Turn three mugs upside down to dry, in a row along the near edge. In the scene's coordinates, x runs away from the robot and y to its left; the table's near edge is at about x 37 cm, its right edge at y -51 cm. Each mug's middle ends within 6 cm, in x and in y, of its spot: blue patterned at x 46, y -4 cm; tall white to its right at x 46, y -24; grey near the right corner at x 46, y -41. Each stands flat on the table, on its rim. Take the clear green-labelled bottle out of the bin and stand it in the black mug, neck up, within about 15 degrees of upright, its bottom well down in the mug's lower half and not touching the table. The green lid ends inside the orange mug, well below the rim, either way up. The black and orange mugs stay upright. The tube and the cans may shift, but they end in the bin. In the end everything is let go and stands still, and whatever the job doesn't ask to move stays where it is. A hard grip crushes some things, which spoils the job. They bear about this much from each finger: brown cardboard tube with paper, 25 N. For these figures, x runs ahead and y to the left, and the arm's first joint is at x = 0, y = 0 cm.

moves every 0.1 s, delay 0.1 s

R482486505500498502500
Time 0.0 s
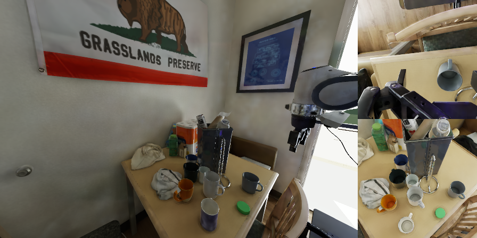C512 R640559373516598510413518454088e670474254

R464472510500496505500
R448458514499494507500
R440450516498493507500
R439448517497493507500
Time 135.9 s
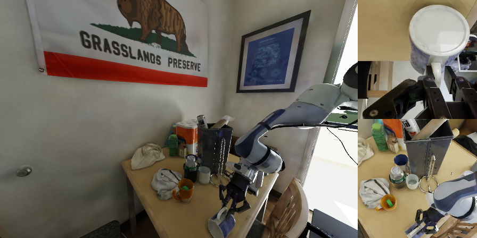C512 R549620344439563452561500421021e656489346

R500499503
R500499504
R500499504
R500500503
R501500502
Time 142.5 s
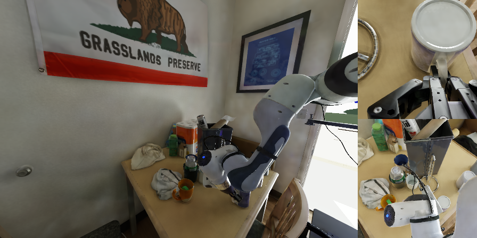C512 R578630374557579523539498408009e615488333

R501501511504501497490
R501501510504501497490
R500500508503501498490
R499500505
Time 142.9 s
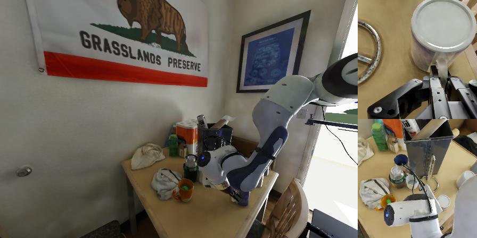C512 R578631376559577524539499408009e614489333

R500500503
R500499501
hold
hold
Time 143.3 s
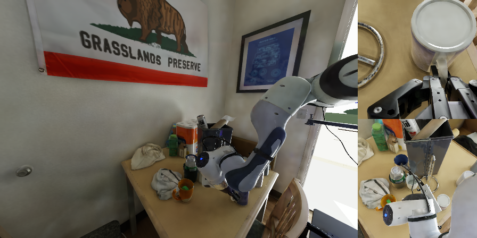C512 R578631377559576525538500408009e613490333

hold
R497493498500500501540
R494486497499500502540
R490474494498500505540
R487462490497500507534
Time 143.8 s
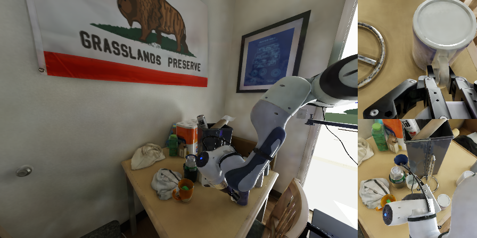C512 R577630378559577525538501408029e614488332

R488449485494500511525
R491440482493499513515
R499434480491498516506
R505432479491498519500
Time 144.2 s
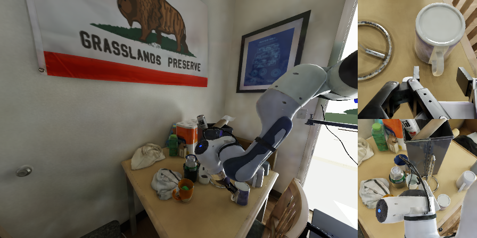C512 R571616375552583521537501407054e620481325

R513430477491498521500
R519428476491497522500
R519447480495497517500
R517466486499497511500
